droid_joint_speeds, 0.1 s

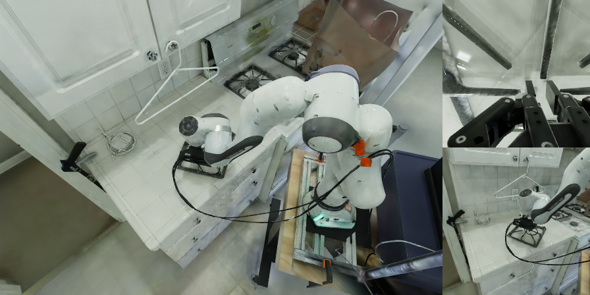R joints 25 18 -29 -126 -24 142 106, 550 -100 32, 0 -39 -92, 100 2 -1, 19. Camera 314 468 955, 15 -53 -84, -96 -27 0

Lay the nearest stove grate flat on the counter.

[0.00, 0.01, 0.00, -0.01, -0.01, 0.02, 0.01, 0.43]
